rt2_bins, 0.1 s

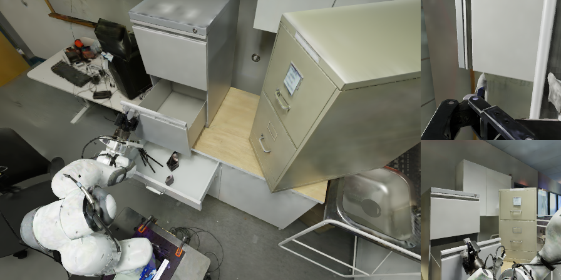R 534 338 366, 87 9 48, 48 6 -88, 68. Camera 102 -346 1116, 49 28 -82, 50 -87 0

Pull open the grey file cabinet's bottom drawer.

0 130 128 129 128 134 128 38
